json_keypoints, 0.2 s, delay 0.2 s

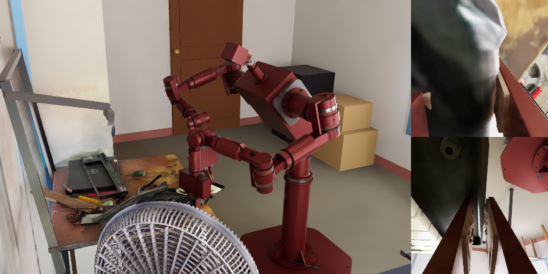R 485 -1 26, -20 43 -88, -90 -44 -1, 7. L 655 221 43, 0 0 -100, -34 94 0, 24. Base. Head 0 63. Camera 1197 1592 876, -37 -86 -34, -92 39 0
{"right": {"points": [509.2, -52.8, 131.1, 497.2, 5.1, 25.7, 472.9, -6.7, 25.5]}, "left": {"points": [655.8, 221.0, 162.8, 648.1, 241.7, 42.8, 662.9, 200.2, 42.8]}, "base": [0.0, 0.0, 0.000], "head": [0.000, 1.099]}

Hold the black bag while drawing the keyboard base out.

{"right": {"points": [506.9, -69.6, 129.9, 488.8, -14.0, 24.6, 471.3, -23.6, 24.4]}, "left": {"points": [664.1, 228.7, 162.7, 660.3, 237.6, 42.6, 667.5, 218.9, 42.7]}, "base": [0.1, -0.1, 0.000]}
